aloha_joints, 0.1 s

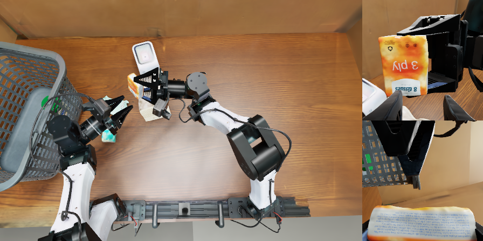R joints 31 119 72 59 -55 -72, 373 145 262, 4 99 14, 14 -14 98, 71. L joints 17 66 30 28 65 8, 318 184 261, 67 -74 -6, -74 -67 0, 33. Camera 52 18 902, 31 -1 -95, -2 -100 0
[0.301, 1.150, 0.521, 0.492, 1.133, 0.140, 0.33, 0.543, 2.079, 1.252, 1.038, -0.954, -1.264, 0.72]

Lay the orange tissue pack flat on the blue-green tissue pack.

[0.301, 1.151, 0.521, 0.492, 1.133, 0.140, 0.36, 0.544, 2.079, 1.252, 1.037, -0.954, -1.264, 0.67]
